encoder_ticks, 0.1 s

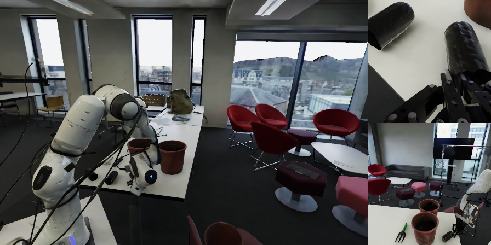R joints -9 31 25 -142 96 138 11, 373 276 27, 2 82 -57, 100 -2 -1, 10. Camera 38 -740 735, 56 78 -28, 82 -57 3
1941,2398,2333,432,3140,3616,2168,10

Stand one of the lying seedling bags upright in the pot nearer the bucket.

1945,2398,2333,433,3142,3625,2168,0
